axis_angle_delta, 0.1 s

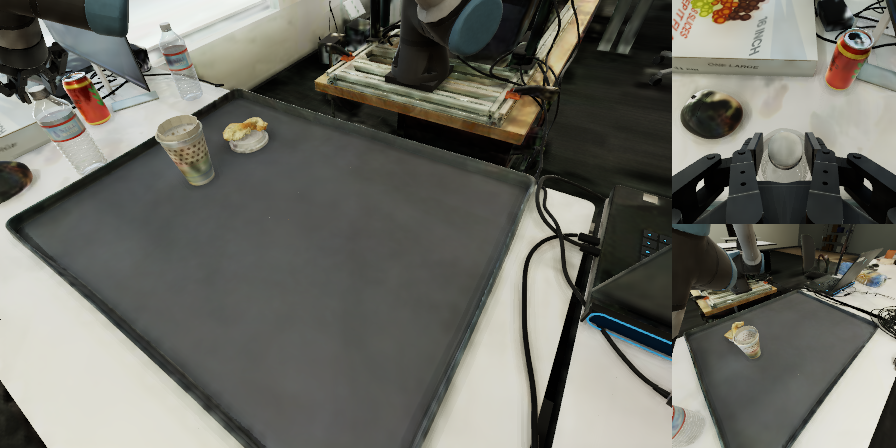R 693 -474 192, 0 -64 -77, -100 0 0, 38. Camera 874 370 454, -53 -43 -73, -57 82 -7

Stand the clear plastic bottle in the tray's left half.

position: -0.1 -0.1 0.5; gripper: 0.0
